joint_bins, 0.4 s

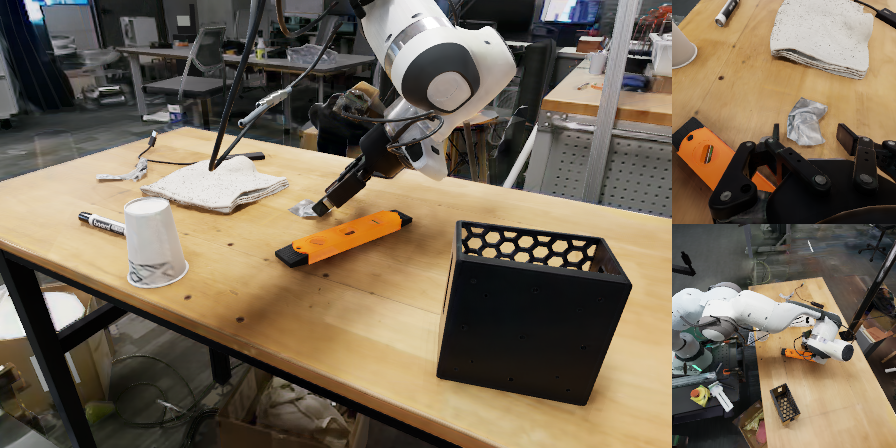R joints -18 50 4 -75 34 97 46, 652 -23 23, -20 67 -72, 96 27 -1, 75. Camera 66 -368 327, 78 43 -45, 49 -87 3

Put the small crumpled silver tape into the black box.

128 132 128 128 128 131 127 220
